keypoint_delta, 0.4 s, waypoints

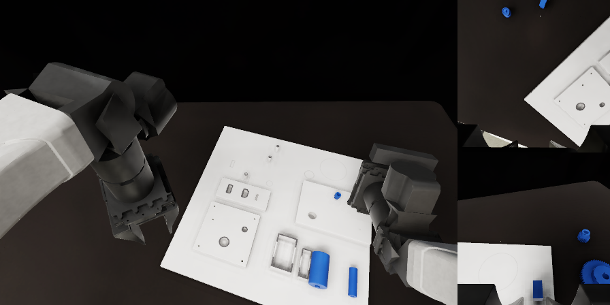R 292 531 288, 24 49 84, 96 0 -28, 28. L -117 415 151, -3 100 4, 91 1 42, 40. Camera 559, 0 80 59, 100 1 0

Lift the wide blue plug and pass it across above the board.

R505502504503498499494498503 L500500500504500502496500498
